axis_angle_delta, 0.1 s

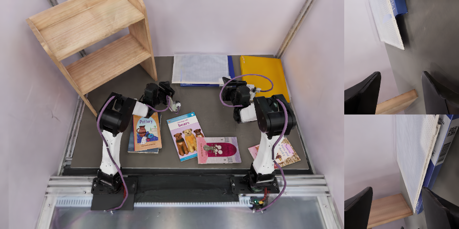R 496 -225 80, 96 4 -28, -28 1 -96, 59. L 512 76 42, 69 -59 -40, -32 24 -91, 48. Camera -166 12 954, 48 4 -87, 0 -100 -4

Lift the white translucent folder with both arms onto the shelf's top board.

right position: 0.0 0.0 0.0; rotation: 0.08 -1.00 0.00 0.1; gripper: 6.0
left position: 1.7 -0.4 0.8; rotation: -0.30 -0.74 0.60 3.2; gripper: 5.0
